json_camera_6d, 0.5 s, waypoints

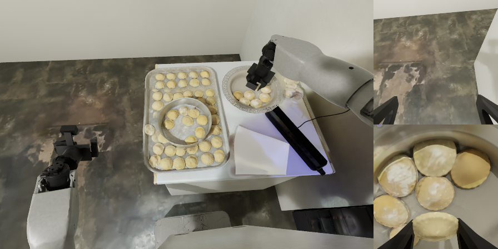R 316 -179 864, -3 49 87, -81 -52 27, 45. L -401 62 714, -16 -43 89, 99 -2 17, 89. Base. Head -6 63. Camera 814, 1 -45 -89
{"right": {"position": [0.316, -0.179, 0.864], "rotation": [-0.589, 0.696, -0.410, -0.808, -0.525, 0.268], "gripper": 0.045}, "left": {"position": [-0.401, 0.062, 0.714], "rotation": [0.058, -0.903, -0.426, 0.986, -0.016, 0.168], "gripper": 0.089}, "base": [0.000, 0.000, 0.000], "head": [-0.097, 1.106]}

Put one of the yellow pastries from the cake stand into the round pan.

{"right": {"position": [0.232, -0.152, 0.821], "rotation": [-0.652, 0.647, -0.395, -0.757, -0.586, 0.289], "gripper": 0.043}, "left": {"position": [-0.401, 0.061, 0.715], "rotation": [0.056, -0.902, -0.427, 0.986, -0.016, 0.164], "gripper": 0.089}, "base": [0.000, 0.000, 0.000], "head": [-0.097, 1.107]}
